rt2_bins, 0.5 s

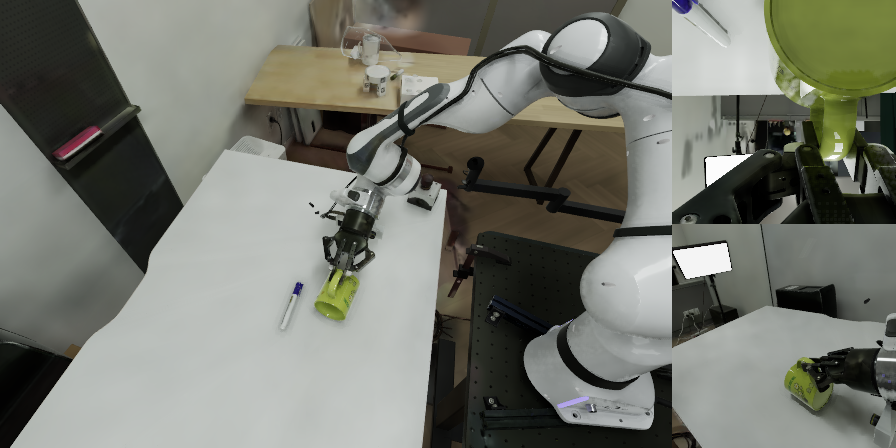R 482 -76 111, 10 92 -38, -99 11 0, 18. Camera 373 317 830, 17 -60 -78, -96 -27 0

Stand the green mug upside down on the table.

0 142 166 151 83 128 177 255
